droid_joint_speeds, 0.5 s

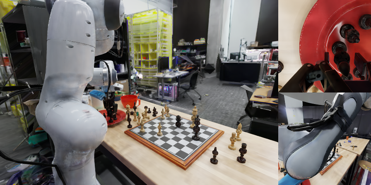R joints 7 11 40 -133 -12 142 57, 351 389 47, 1 1 -100, 1 100 1, 45. Camera -100 -405 431, 64 73 -26, 75 -66 -3

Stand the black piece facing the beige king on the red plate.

[-0.11, -0.53, -0.10, 0.11, 0.51, -0.52, -0.57, 0.29]
